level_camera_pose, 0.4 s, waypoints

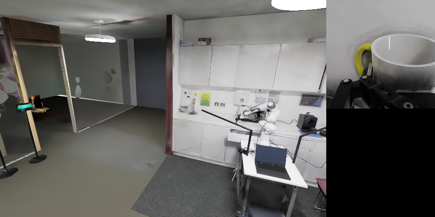R 1371 1132 2740, -1 98 17, -99 1 -11, 83. Camera 1160, 0 30 95, 100 0 0
R843783935499598517401501489083

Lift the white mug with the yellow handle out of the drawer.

R843784937498598519401500486043
